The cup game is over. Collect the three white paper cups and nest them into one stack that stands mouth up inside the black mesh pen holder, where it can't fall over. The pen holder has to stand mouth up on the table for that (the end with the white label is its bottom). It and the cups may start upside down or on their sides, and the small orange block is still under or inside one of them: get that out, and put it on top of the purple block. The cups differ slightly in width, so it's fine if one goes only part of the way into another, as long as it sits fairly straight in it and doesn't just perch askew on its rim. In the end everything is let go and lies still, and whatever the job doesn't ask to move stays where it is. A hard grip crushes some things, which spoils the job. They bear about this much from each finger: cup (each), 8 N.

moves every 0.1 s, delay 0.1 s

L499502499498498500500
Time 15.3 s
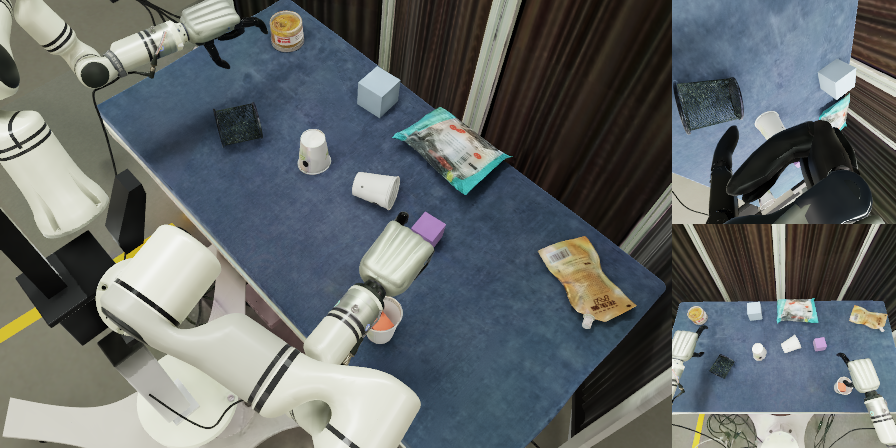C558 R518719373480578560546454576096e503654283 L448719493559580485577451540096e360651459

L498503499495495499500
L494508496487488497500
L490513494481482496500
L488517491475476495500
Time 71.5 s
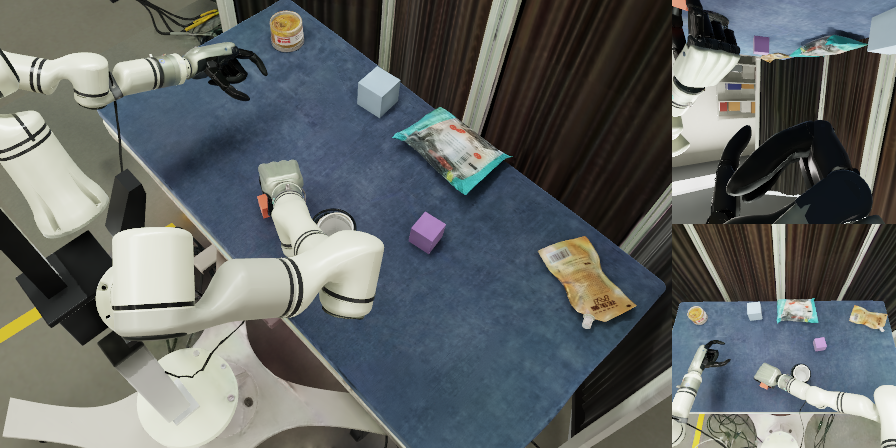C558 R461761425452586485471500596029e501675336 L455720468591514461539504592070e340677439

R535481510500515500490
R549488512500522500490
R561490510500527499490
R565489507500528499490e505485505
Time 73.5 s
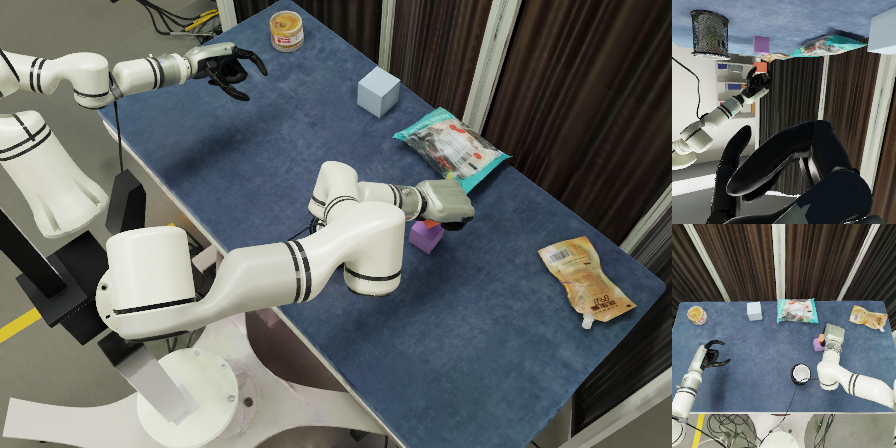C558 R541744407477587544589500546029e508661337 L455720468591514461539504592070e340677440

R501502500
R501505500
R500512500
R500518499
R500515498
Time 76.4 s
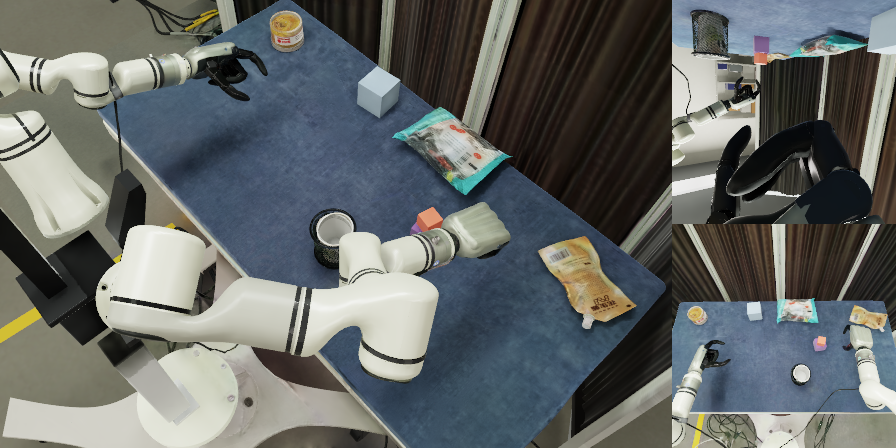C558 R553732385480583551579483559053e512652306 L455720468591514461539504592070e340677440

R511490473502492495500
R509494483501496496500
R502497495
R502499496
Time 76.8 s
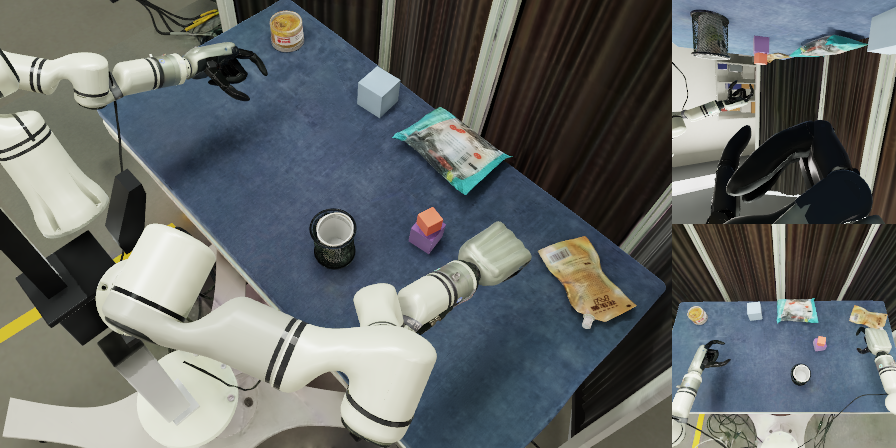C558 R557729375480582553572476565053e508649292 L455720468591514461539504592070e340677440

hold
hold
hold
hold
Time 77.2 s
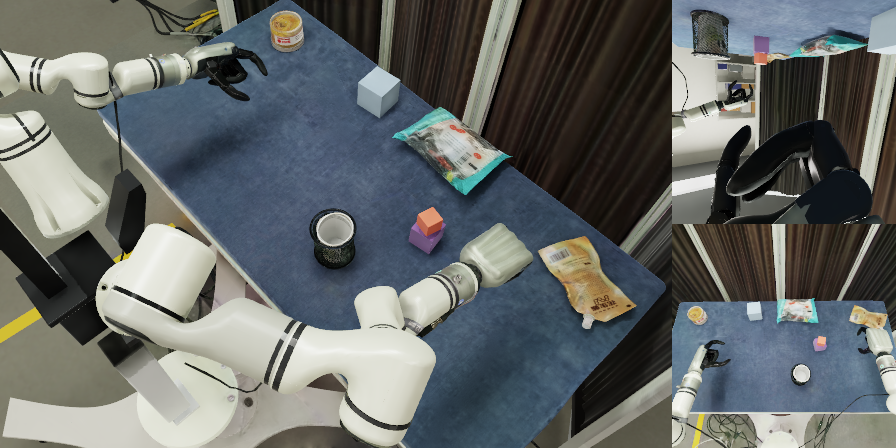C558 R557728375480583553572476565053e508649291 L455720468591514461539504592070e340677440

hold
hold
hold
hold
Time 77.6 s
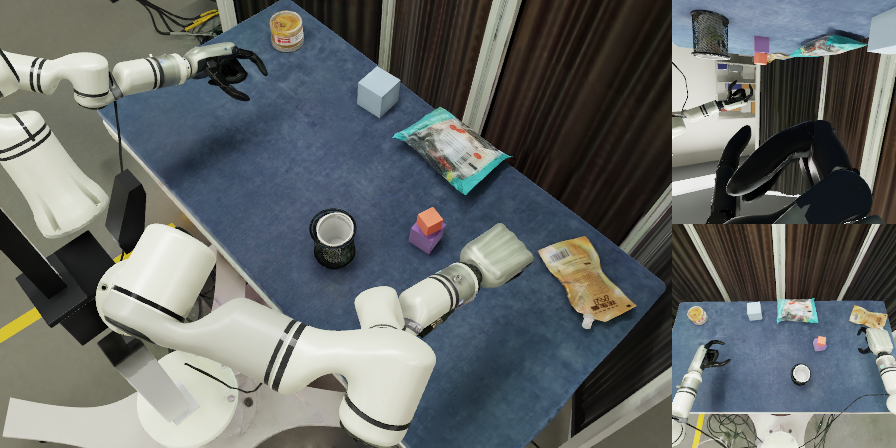C558 R557728374480583553572476565053e508649291 L455720468591514461539504592070e340677440

hold
hold
hold
hold
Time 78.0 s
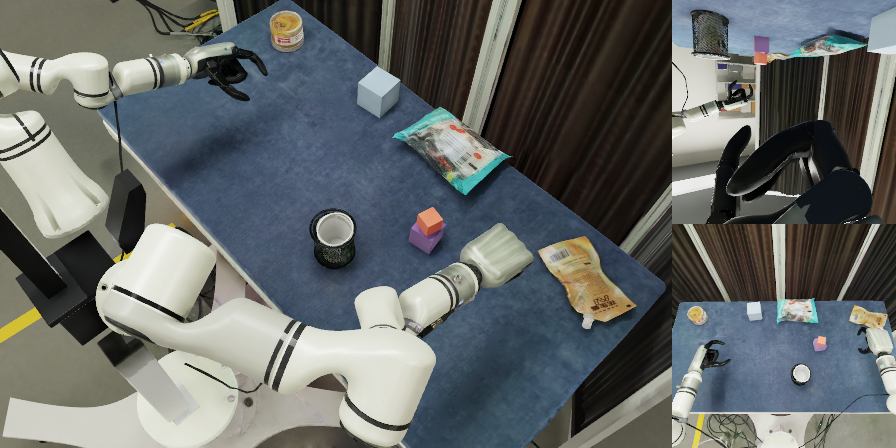C558 R557728374480583553572476565053e508649291 L455720468591514461539504592070e340677440

hold
hold
hold
hold
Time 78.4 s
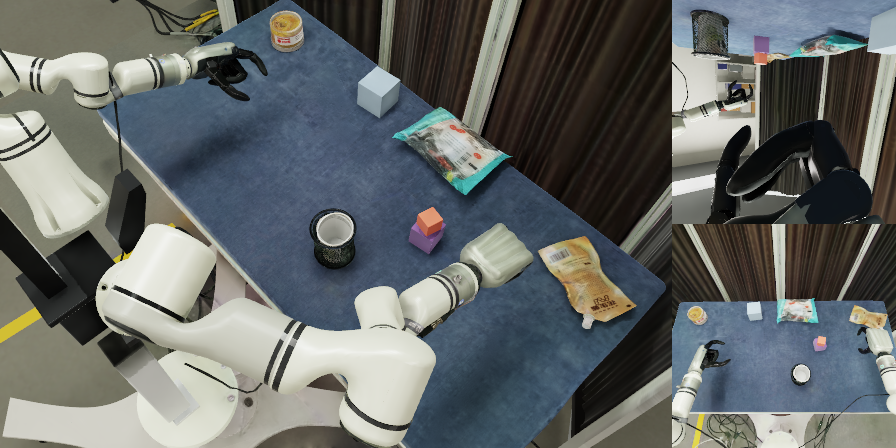C558 R557728374480583553572476565053e508649291 L455720468591514461539504592070e340677440

done
